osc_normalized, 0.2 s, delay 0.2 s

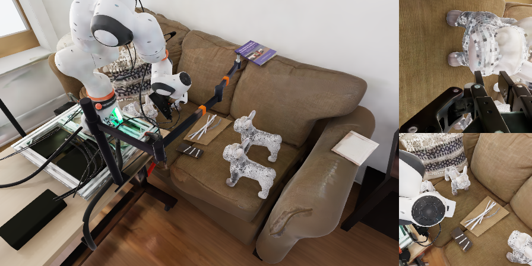R 236 -124 262, 2 61 -79, 9 79 61, 25. Camera -531 -898 1138, 59 38 -71, 55 -84 0

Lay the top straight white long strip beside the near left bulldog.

[-0.001, -0.005, 0.000, 0.000, 0.000, 0.000, 0.46]
